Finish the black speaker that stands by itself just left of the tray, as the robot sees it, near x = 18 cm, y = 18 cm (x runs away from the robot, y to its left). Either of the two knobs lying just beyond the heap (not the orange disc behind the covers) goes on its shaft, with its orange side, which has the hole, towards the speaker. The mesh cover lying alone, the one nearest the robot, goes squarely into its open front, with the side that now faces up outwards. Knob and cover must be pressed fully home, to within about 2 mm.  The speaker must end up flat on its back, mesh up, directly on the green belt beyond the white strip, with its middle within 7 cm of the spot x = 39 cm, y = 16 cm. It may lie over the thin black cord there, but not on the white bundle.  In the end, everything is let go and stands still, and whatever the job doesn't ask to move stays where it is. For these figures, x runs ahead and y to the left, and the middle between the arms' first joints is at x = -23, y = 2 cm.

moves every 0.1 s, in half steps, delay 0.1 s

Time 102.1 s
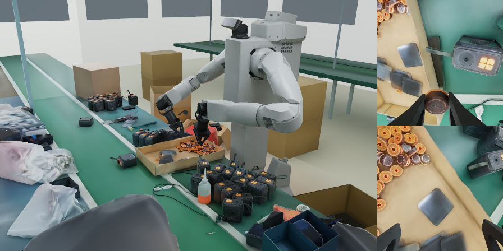C520 R494690719553576463490463408089e511648838 L518683671491596527527528408025e603623584

R492502516508472531500 L510498497469504491490
R492504516508472531500e477474500 L507502498471504492490
R494504517508474531500e476470502 L508518501479504494490
R490498516508476531500 L503528503486502497490
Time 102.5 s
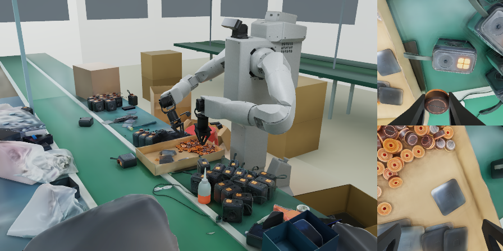C520 R494693723541588478515470406089e508645837 L520684669499600505526505404025e595625587

R485494512503486520500 L501520503494500498490
R490498511506484519500 L502518501
R492504516508478526500e481472506 L500520500e492490497
R496502511504484518500e478468507 L500516500e491486495
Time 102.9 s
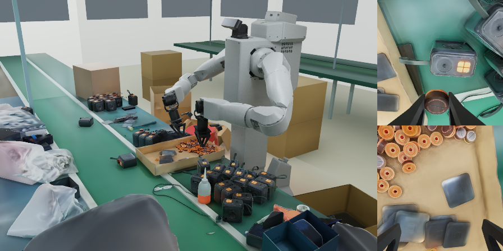C520 R492693725528595487531478408089e505643837 L521688670500600501526501403025e592627588

R490494509502484518500 L498502499
R478494513506482524500 L490490498
R489498513506484519500 L494496498
R501502509505484517500e483474505
